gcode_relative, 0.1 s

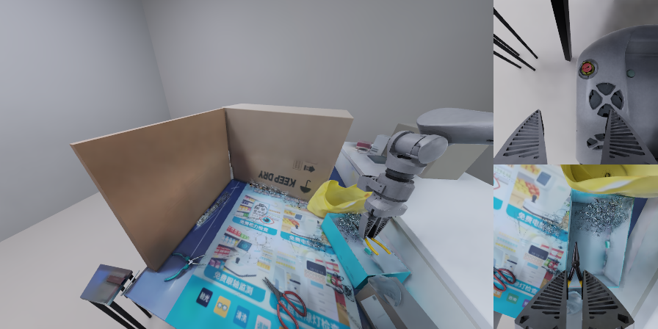R 363 -422 202, -8 -1 -100, 9 -100 0, 27. L 31 278 -290, 26 0 -97, 1 -100 1, 119. Base. Camera 46 23 667, 87 0 -49, 0 -100 1

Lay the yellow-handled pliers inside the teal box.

T1 G91 G1 X2.6 Y-2.0 Z-0.3 A-0.2 B-0.4 C0.3 S0.0
